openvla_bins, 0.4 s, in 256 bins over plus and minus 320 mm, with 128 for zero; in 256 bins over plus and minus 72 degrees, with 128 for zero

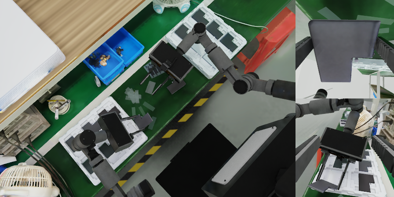R 2 -43 957, -66 75 -6, -75 -65 10, 56. L -42 112 1123, 69 -18 70, -53 -79 32, 65. Camera 1187, 0 -25 -97

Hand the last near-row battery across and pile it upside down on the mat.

128 128 128 128 128 128 154 135 96 103 175 165 103 151
